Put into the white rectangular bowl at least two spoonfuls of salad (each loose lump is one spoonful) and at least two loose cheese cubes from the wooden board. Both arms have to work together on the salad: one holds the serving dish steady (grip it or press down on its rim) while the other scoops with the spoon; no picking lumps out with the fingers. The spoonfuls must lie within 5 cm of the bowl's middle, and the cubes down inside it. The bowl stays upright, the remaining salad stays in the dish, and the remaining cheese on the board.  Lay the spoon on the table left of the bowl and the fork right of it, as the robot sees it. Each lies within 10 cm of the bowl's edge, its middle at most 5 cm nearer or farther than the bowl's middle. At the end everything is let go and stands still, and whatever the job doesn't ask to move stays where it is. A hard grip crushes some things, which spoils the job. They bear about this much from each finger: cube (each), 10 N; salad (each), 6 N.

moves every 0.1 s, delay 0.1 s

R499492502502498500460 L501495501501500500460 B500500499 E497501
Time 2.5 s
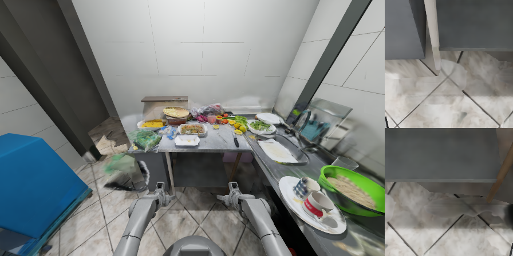C533 R560717349498586551600502500119e550611231 L450716348503587550600497499119e435611231 E500533

R498485505503496500460 L501490501502500500460
R495471507506492501460 L503480502505501500460
R493460508508489502460 L505472502506502500461
R493453509509488501465 L506463503508502500472
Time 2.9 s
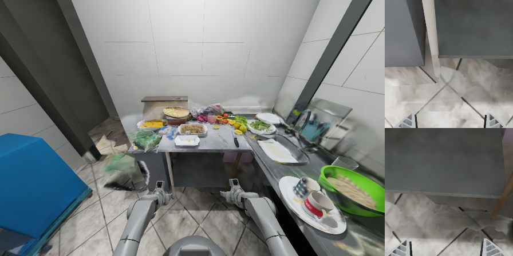C533 R559707353493582557600503508053e554611228 L450710350503584554600497499053e435610227 E500533

R493450511510487501489 L506459503509503500495
R491450512510486502500 L506458503510503500500
R493450512510486501500 L506457504510502501500
R489452511508484501500 L507457503509502501500
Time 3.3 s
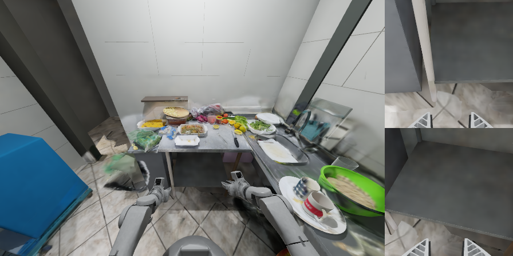C533 R555686360479573565596503528029e566610224 L453693352505576565600498495035e434608219 E500533

R484455511506482501500 L506457503508502500500
R481456513505480500500 L506457502507502500500
R478452519505478500500 L509456502507503500500
R475453520504476500500 L509458500506502500500
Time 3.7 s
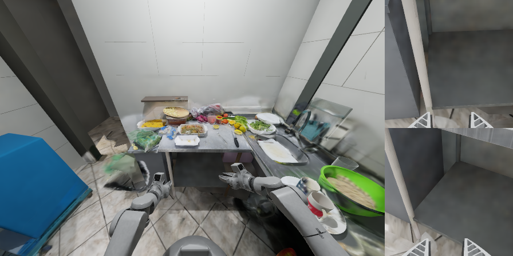C533 R547669362460568562585503553029e580608228 L456675354507568573600498492035e433606212 E500533

R471456519503475499500 L509459499505502500500
R472457520502475499500 L509459499504502500500
R472455521502475499500 L508458499503502500500
R474453523503476499500 L508459499503502500500
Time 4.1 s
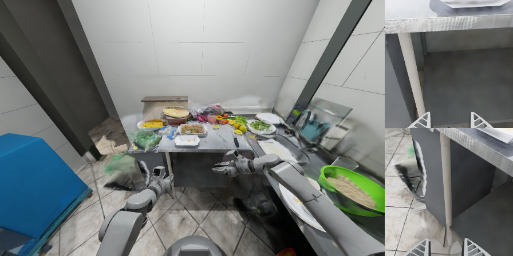C533 R531653367437567540556503583029e594602251 L461655354510562578599499488035e433605210 E500533

R474452524503476500500 L509460500503501500500
R477455524503479500500 L508466501502501500500
R480458524504482500500 L505472501502501500500
R487469518504487500500e504475540 L502481501
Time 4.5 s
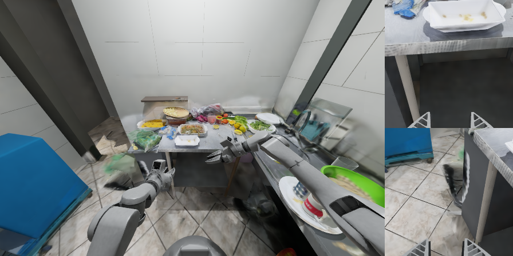C533 R521641371428566521530503595029e597595270 L464643354512560579599498486035e433605211 E500533

R491477514503492500500e508478527 L501488501
R501485513502497499500 L500494501
R502489509 L499497501
R500495503
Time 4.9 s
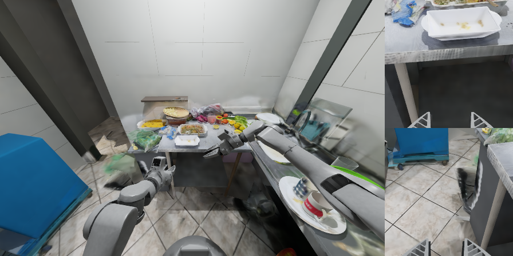C533 R518634375427566514520501598029e598588280 L465639355512559580599499486035e433606213 E500533

R499497501
R499496501
R499496501
R499497501
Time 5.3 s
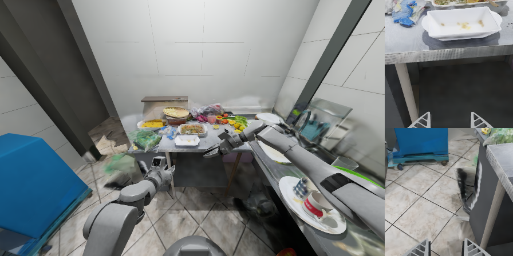C533 R518634375426566515520501598029e598588281 L464638355512559580599499486035e433606213 E500533

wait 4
B504498500
B509496500
B513493500
B517491501
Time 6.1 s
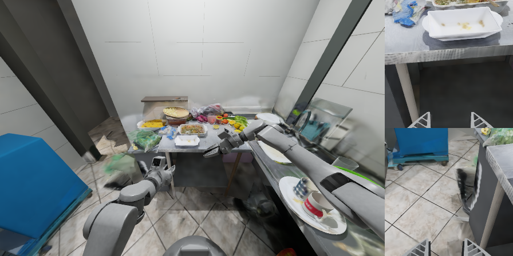C533 R518633376426566515520501598029e598588282 L464638355512559580599499486035e433606213 E500533

B518490501
B519489501
B519489500
B519489500
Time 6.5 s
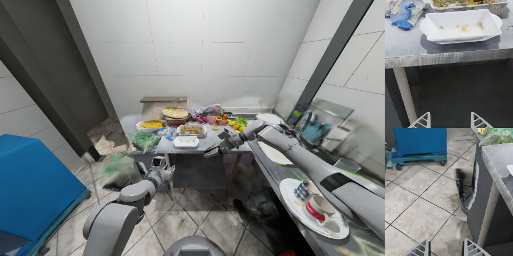C533 R523632376426566514520501598029e604586283 L470637355512559580599499487035e439604213 E500533

B520489501
B520489501
B520489501
B520489501
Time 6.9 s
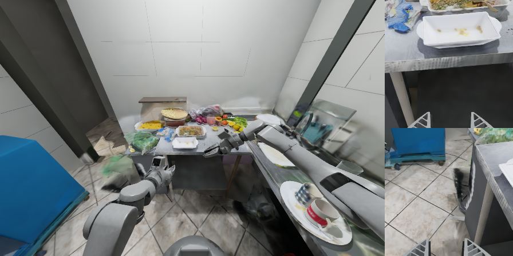C533 R521632372426566514519501598029e603587279 L468637351511559580599499487035e439605209 E500533

B519489501
B519489501
B519489501
B519488501
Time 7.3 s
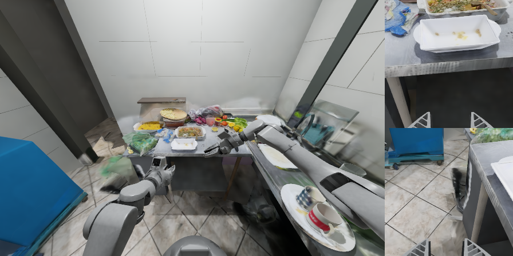C533 R522632376426566515520501598029e603587282 L469637356512559580599499486035e437605214 E500533

B519488501
B519488501
B520489501
B520489501
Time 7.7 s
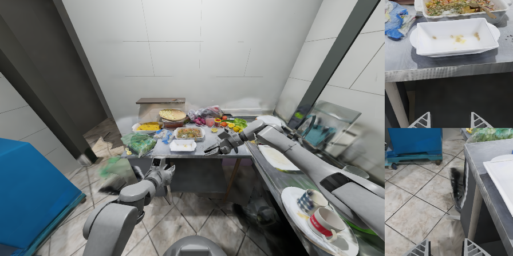C533 R521631376426566514520501598029e602586282 L468636356512559580599499486035e437604214 E500533

B520489501
B520489501
B519489502
B519489501
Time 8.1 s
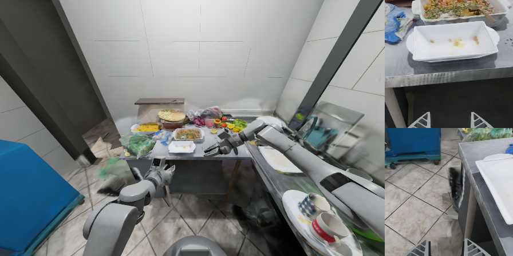C533 R518630373426566514520501598029e598585279 L464635352512559580599499486035e433603210 E500533

B519489501
B519489501
B519489501
B520489502
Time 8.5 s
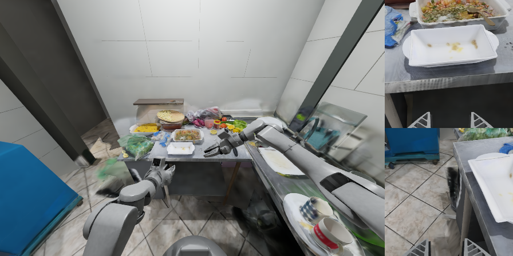C533 R523630375426566514520501598029e604584281 L470635354511559580599499487035e439602212 E500533

B520489502
B520489501
B520489501
B519489501
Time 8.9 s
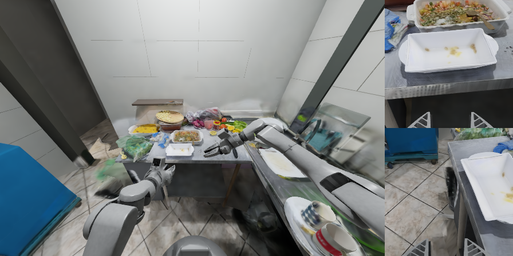C533 R518631373426566514520501598029e598586279 L464636353512559580599499486035e433604211 E500533

B519489501
B519488501
B519488501
B519488501
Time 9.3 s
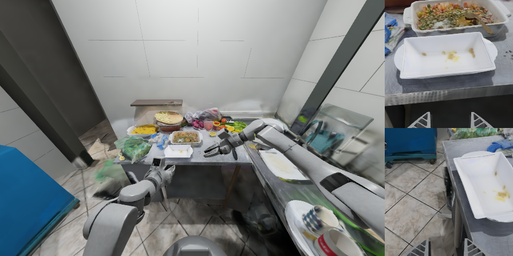C533 R521632375426566514520501598029e602587282 L467637354511559580599499487035e437605212 E500533

B520489501
B520489501
B520489502
B519489502
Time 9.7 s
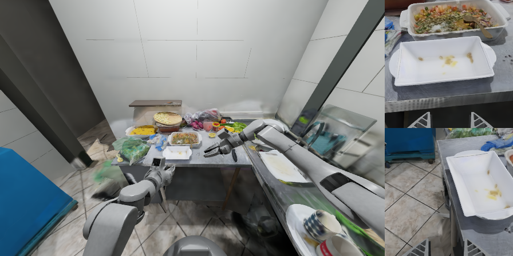C533 R521630376426566514520501598029e601585282 L467636355512559580599499486035e436603214 E500533

B519489501
B519489501
B519489501
B519489501
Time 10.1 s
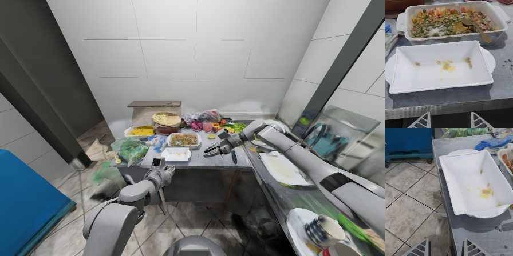C532 R521628376426566514519501598029e602583283 L468633355511559580599499487035e437601213 E500533

B520489501
B520489501
B520489501
B519489501
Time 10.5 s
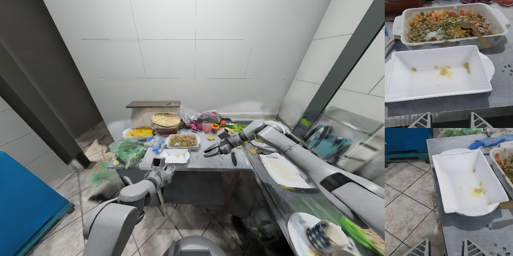C533 R521632374426566514519501598029e602587280 L468637353511559580599499487035e437605211 E500533

B519489501
B519489501
B519489502
B519488501
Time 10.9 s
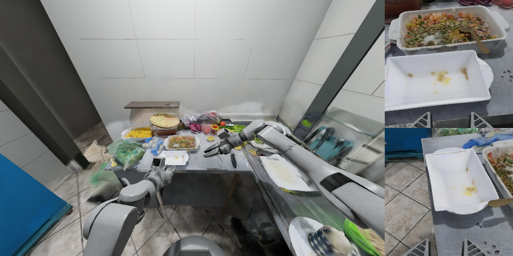C533 R519629375426566514519501598029e600584281 L465634354511559580599499487035e435602212 E500533

B520488501
B520488501
B520489501
B520489501
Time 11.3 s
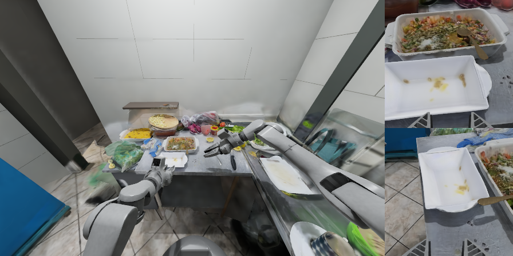C533 R517632373426566514520501598029e597587279 L463637353512559580599499486035e432605211 E500533

B519489502
B519489501
B519489501
B519489501
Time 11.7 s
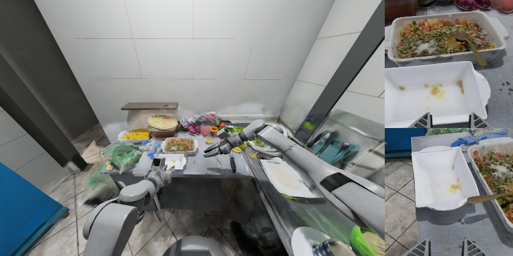C533 R520630375427566515521501598029e599585280 L466636355513559580599499485035e433603214 E500533

B519489501
B519489501
B519489502
B520489502
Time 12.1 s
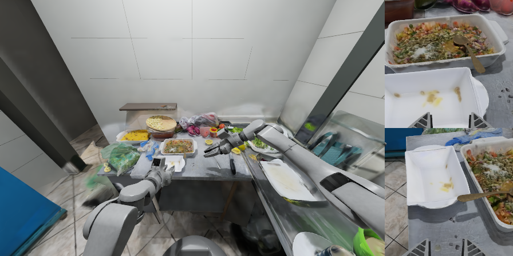C533 R525628377426566514519501598029e606583284 L471633356511559580599499487035e441601214 E500533

B520489501
B520489501
B520489501
B519488501
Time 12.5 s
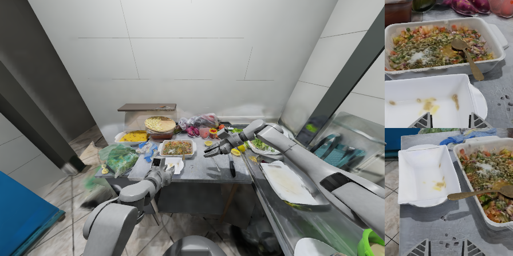C533 R522632376426566515520501598029e602586281 L468637356512559580599499486035e437604214 E500533

B519488501
B519488501
B519489501
B519489501
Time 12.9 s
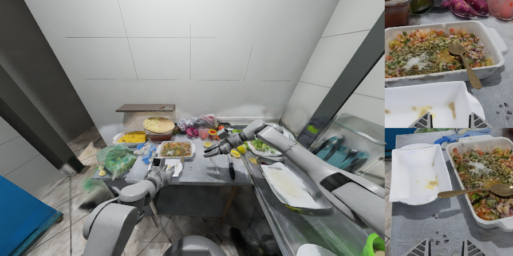C534 R522629374426566513518501598029e604583282 L469634353510559580599499488035e440601210 E500533

B519489501
B519489501
B520489502
B520489501
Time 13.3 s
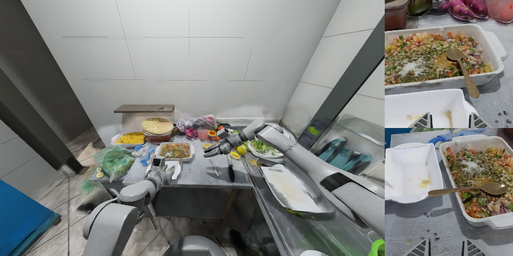C533 R523631376426566512517501599029e606586285 L470637354509559580599499489035e443604211 E500533

B520489501
B515491501
B510493501
B506495501
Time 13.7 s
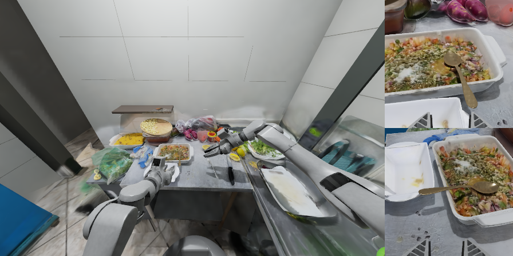C532 R522635377426566514519501598029e604590284 L469640356511559580599499487035e439608214 E500533

hold
hold
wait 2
L503502501503499500500
L505505503505498500500
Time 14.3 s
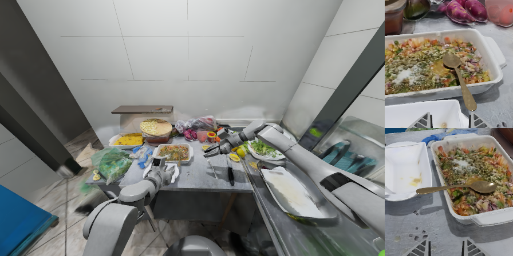C533 R521629377426566514519501598029e602584284 L468634357511557581599499487035e439602212 E500533

L508512505507495500500
L511515509509493500500
L513518509511492499500
L513518510512492499500
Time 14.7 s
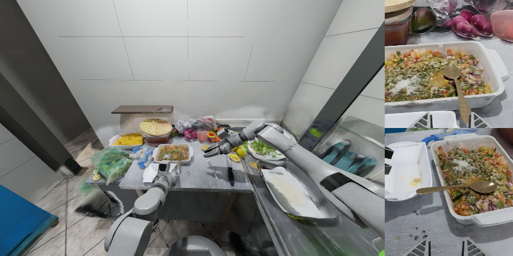C533 R521629377426566514519501598029e602584284 L472638360504548588600500495035e442600207 E500533

L514519510512492500500
L513518512512492500500
L510515514510494499500
L508512514508496499500
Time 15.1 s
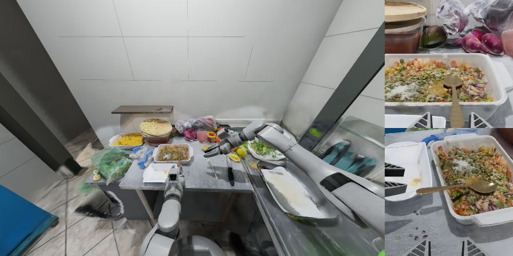C533 R521629377426566514519501598029e602584284 L477646365493531595600499507035e448601208 E500533

L504509514506498500500
L501508514505500501500
L498507514504500501500
L497507513504500500500
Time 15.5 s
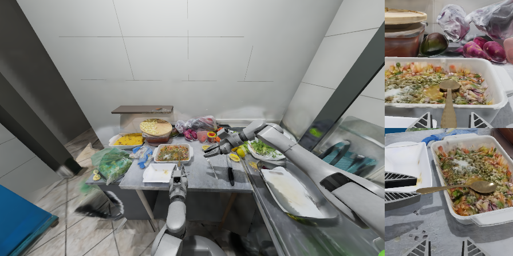C533 R521629377426566514519501598029e602584284 L478650370492525596600499508035e449603214 E500533

L497505511503500500500
L498505510503500500500
L498503507
L497502504
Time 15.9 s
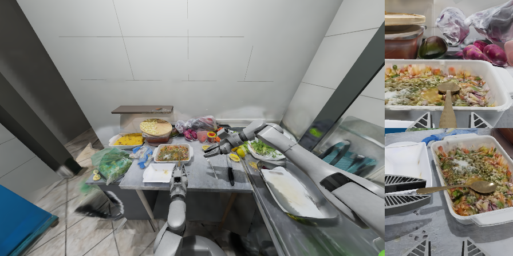C533 R521629377426566514519501598029e602584284 L478653374492522597600499508035e449605219 E500533

L497500502
L498500501
L498500500501499500465
L498500500501499500465
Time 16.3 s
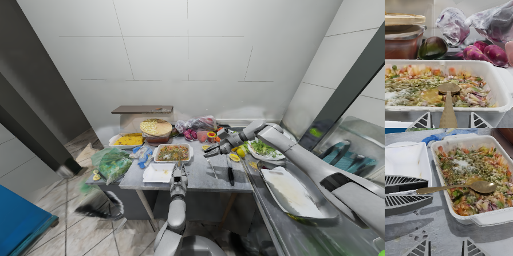C533 R521629377426566514519501598029e602584284 L478653375492521597600499508026e449605220 E500533

L499499500500500500484
L499499500500500500484
L500500499500500500484
L499501499
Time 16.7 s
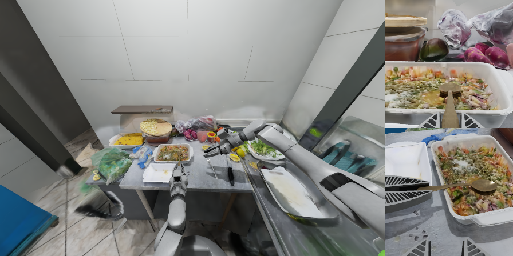C533 R521629377426566514519501598029e602584284 L478652375492521598600499509017e449605221 E500533

hold
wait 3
R497501500501500500500 L498496499500501500490
R494503501502499500500 L496493499500502499490
R484507503503497499500 L491486498498505499490
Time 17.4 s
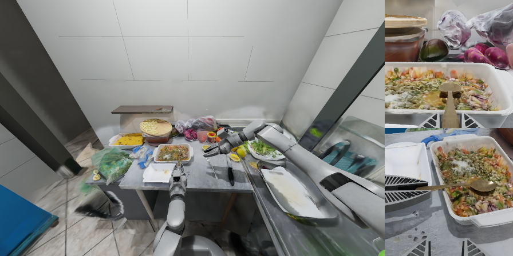C533 R520629377426566514519500598029e602584284 L477652375493520598600499508017e447605219 E500533

R477511504504495498500e496496509 L488479496497508499490
R471508508506494499500e494495513 L483475496495509498490
R473506513507494498500 L480476498493510497490
R471507512506494498500 L477477501490510496490
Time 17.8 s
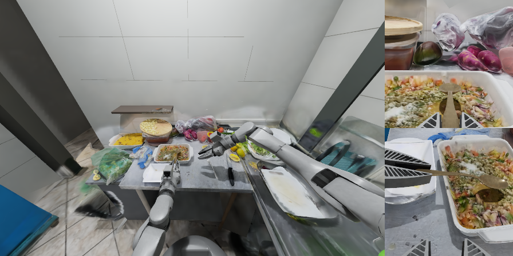C533 R510635378427567512511495599029e599584287 L471643374504526597600495497017e439602214 E500533

R470506511506495499500 L476480503488510495490
R473507509506495499500 L478480506488510495490
R475508507505495499500 L479479510489510496490
R478508508504496500500e489497509 L481479512489509496490
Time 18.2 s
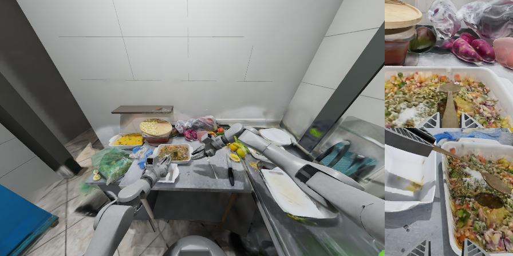C533 R499640381427568511503487599029e592585291 L460637375520541589598486485017e428601217 E500533

R479508507504497500500e491497509 L483479513488508496490
R483506508504498499500 L486480516487507497490
R484508506504498499500 L487480518486505498490
R486509505503498500500 L490481520485503498490
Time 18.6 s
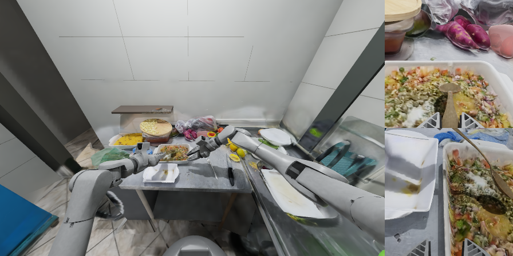C533 R491645383428568511498482598029e586585294 L453630380533558575594474478017e416599239 E500533

R488510504 L489482521485502500490
R489511505502499499500 L485487522481500502490e436433572
R489511504 L482486524477499502490e444422583
R489509504502500500500 L477484528475498503490e456414591
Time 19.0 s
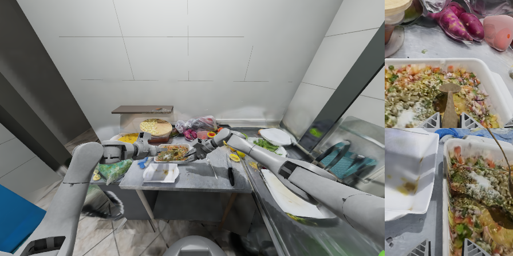C533 R486650384428568511497481598029e582586295 L456628385538567564592469478017e403587260 E500533

R489510504502499500500 L471480532473496504490e468405595
R491509502 L466478534476495504490e480407586
R493506503502500500500 L463476535480494504490e491413574
R495503503 L465474533489493504490e497436547
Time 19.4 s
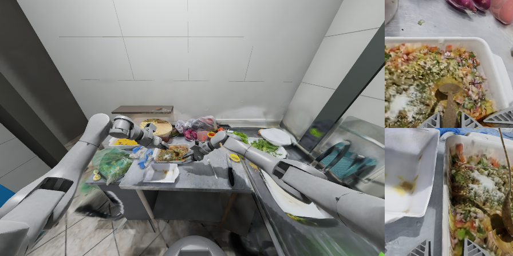C533 R483653385428568512496478598029e579586296 L454628391536584539593465488017e396566283 E500533

R497504500 L479476526498496502490
R499504499500500499476 L495489510
R500503499500500499476 L500496502
R500501500500500500493
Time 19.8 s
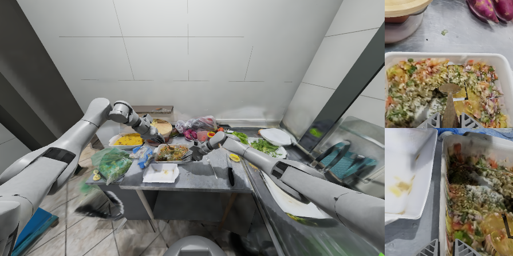C533 R482654385428568512496478597008e578586296 L448622398533586540594467493017e396554292 E500533

hold
hold
hold
hold
